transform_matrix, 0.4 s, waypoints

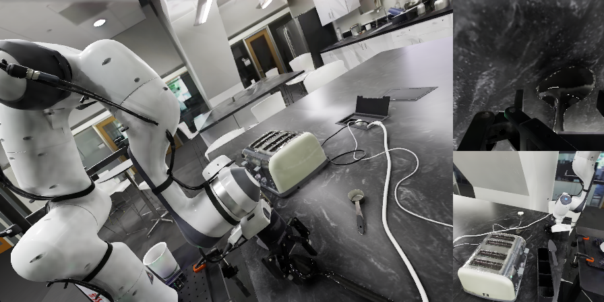R 403 -130 20, 16 -32 -93, 89 46 -1, 80. Camera 326 -534 512, 12 95 -30, 84 -26 -48
matrix: -0.429 0.890 0.158 0.403 0.830 0.457 -0.319 -0.130 -0.356 -0.006 -0.934 0.020; gripper: 0.080

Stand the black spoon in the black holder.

matrix: -0.431 0.889 0.155 0.407 0.837 0.458 -0.301 -0.129 -0.338 0.000 -0.941 0.012
